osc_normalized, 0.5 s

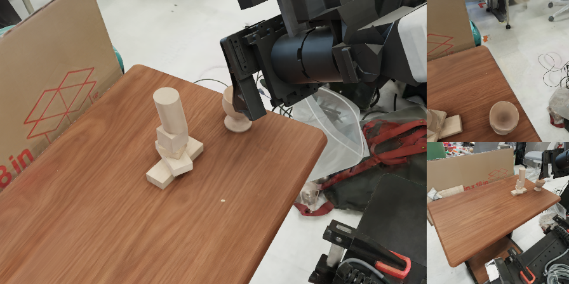R 511 -197 100, 74 -32 -59, -38 -92 2, 73. Camera 288 292 572, 36 -59 -72, -85 -52 0

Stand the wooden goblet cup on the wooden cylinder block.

[-0.017, -0.023, -0.069, 0.004, 0.001, 0.001, -0.99]
